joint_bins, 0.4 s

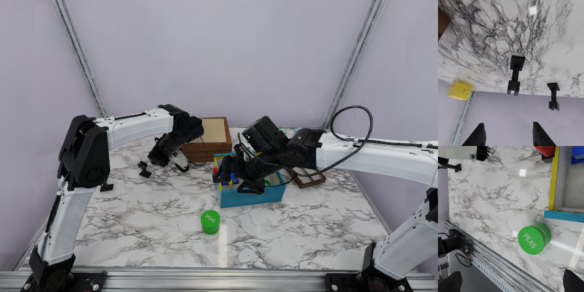R joints 55 90 72 -33 -14 56, 209 -34 188, 16 63 -76, 12 -78 -62, 89. L joints -39 127 113 -83 -38 63, 378 219 128, 32 54 -78, -93 32 -17, 45. Camera -180 1 658, 76 -1 -64, 0 -100 1

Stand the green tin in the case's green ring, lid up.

156 178 179 80 160 130 240 132 142 128 129 112 135 119
